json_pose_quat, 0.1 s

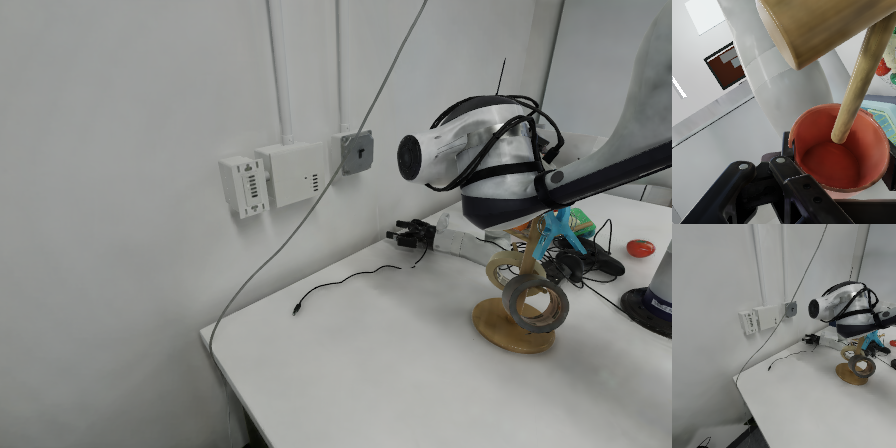R 710 -249 342, -15 -97 -19, 52 9 -85, 56. Camera 439 472 547, 71 -54 -45, -62 -78 -4
{"arm": {"position": [0.710, -0.249, 0.342], "rotation": [0.120, 0.256, 0.727, -0.626], "gripper": 0.056}}

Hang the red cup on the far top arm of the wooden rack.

{"arm": {"position": [0.701, -0.234, 0.334], "rotation": [0.108, 0.271, 0.727, -0.621], "gripper": 0.016}}
